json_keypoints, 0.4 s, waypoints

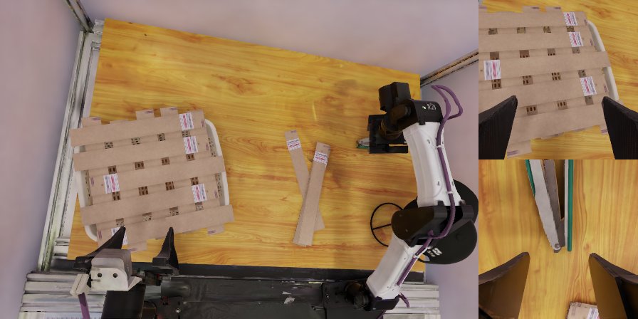R 470 -380 73, -5 -52 -85, -100 9 1, 62. L 238 272 280, 93 -11 -35, -3 -98 22, 85. Camera 302 198 827, 13 -19 -97, -2 -98 19
{"right": {"points": [475.9, -317.8, 175.0, 510.6, -383.8, 72.4, 428.9, -376.8, 73.1]}, "left": {"points": [125.7, 284.4, 321.9, 236.0, 220.3, 291.8, 239.2, 322.9, 268.9]}}

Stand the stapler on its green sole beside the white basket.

{"right": {"points": [474.8, -321.4, 119.6, 510.3, -387.5, 17.1, 427.5, -381.0, 17.9]}, "left": {"points": [125.7, 284.4, 321.8, 236.0, 220.3, 291.9, 239.2, 322.9, 268.9]}}
